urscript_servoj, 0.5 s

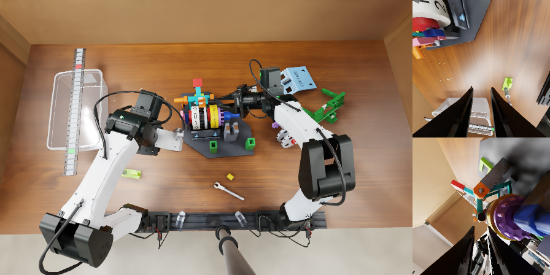R joints 9 106 68 -13 -58 89, 392 -32 158, 17 90 -41, -76 -14 -64, 23. L joints -16 79 69 -71 -4 80, 250 189 170, 16 2 -99, -98 12 -16, 31. Camera 29 18 894, 30 0 -95, -1 -100 -1
servoj([0.1579, 1.8436, 1.1868, -0.2196, -1.0132, 1.5548]) # right
rq_move(197) # right
servoj([-0.2721, 1.3826, 1.2086, -1.2421, -0.0767, 1.4022]) # left
rq_move(174) # left

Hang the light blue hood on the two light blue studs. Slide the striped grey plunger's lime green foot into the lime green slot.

servoj([0.1403, 1.9041, 1.3108, -0.2971, -0.7954, 1.2637]) # right
servoj([-0.3148, 1.2567, 0.9160, -1.2192, -0.2985, 1.3887]) # left
rq_move(175) # left
